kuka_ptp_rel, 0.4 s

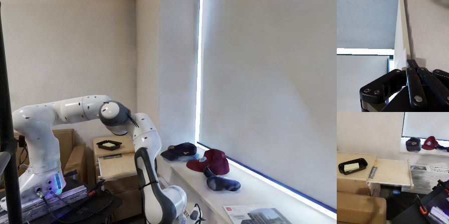R joints -55 80 -32 -77 -149 128 101, 96 -846 44, -2 -100 -2, -2 2 -100, 0. Camera -377 -814 531, 88 45 -13, 46 -89 1

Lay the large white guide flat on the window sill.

PTP_REL {A1 -1.06, A2 2.26, A3 0.44, A4 6.70, A5 2.75, A6 3.39, A7 -4.00}
GRIP(0.1)
